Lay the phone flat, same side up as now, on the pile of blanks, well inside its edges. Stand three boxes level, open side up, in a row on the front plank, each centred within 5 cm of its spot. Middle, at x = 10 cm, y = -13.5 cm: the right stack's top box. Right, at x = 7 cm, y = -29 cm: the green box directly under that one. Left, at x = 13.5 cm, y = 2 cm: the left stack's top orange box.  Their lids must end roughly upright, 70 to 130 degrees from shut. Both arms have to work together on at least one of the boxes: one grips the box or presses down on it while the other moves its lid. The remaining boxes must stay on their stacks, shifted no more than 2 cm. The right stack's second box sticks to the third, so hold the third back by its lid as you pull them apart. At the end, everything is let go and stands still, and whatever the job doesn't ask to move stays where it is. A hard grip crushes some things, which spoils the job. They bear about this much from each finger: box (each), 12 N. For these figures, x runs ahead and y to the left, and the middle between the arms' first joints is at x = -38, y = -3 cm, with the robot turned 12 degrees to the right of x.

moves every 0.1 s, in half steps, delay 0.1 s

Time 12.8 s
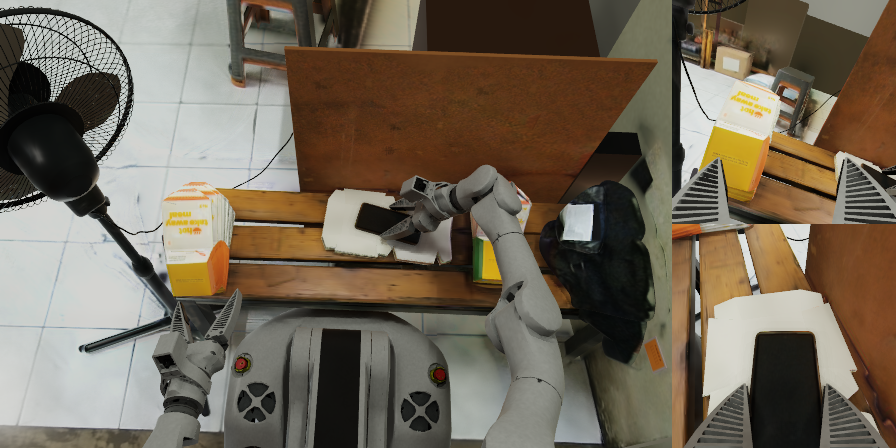C563 R529830416445582518531500595077e568741318 L432780349503538592595469510119e443735186

hold
hold
R500500500500500500521
R500498500500500500521
R500498500500500500514
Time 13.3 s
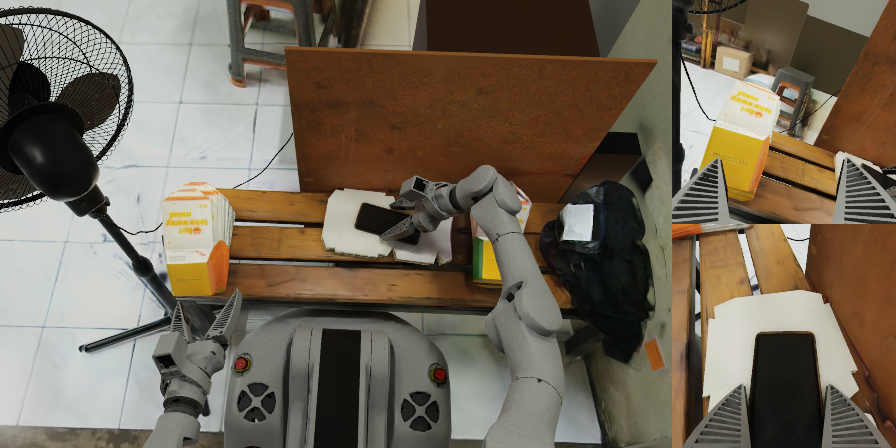C563 R529830416445582518531500595088e568741318 L432780349503538592595469510119e443735186

hold
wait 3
R504474498
R508448498
R519424489
